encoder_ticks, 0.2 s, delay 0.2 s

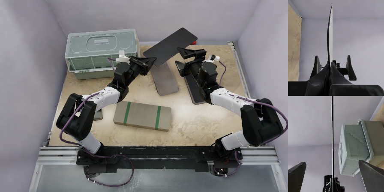R joints 21 83 41 41 3 89, 415 -118 272, 95 31 -2, -2 -1 -100, 92. L joints -29 92 50 43 7 -90, 400 12 270, 80 -60 -2, 2 -1 100, 2. Camera -177 51 966, 48 1 -88, -3 -100 -3
2287,2991,2518,2517,2077,3059,92,1714,3100,2615,2537,2123,1028,2

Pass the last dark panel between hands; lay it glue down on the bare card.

2285,2989,2519,2519,2072,3061,93,1714,3098,2613,2544,2126,1029,0
